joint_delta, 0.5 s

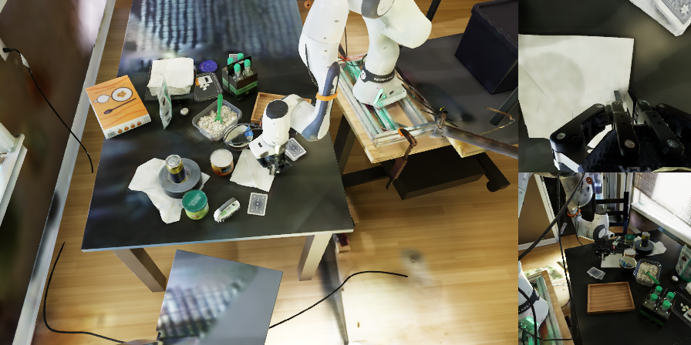R joints 22 37 2 -125 -5 162 -28, 492 230 15, 0 1 -100, -84 54 0, 15. Camera 743 920 1121, -15 -53 -83, -96 27 0

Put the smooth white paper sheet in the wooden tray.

R496456503492508457504485
